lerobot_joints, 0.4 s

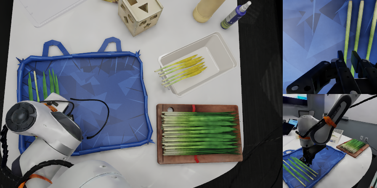R joints 24 34 17 -113 -15 145 38, 453 402 49, -2 0 -100, -22 98 1, 20. Camera 435 198 853, 17 -15 -97, -1 -99 15
{"j1.pos": 24.2, "j2.pos": 33.7, "j3.pos": 17.0, "j4.pos": -113.3, "j5.pos": -15.3, "j6.pos": 145.2, "j7.pos": 37.6, "grip.pos": 22}

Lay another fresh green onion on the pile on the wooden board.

{"j1.pos": 26.3, "j2.pos": 35.5, "j3.pos": 15.1, "j4.pos": -112.2, "j5.pos": -16.7, "j6.pos": 146.6, "j7.pos": 39.9, "grip.pos": 21}
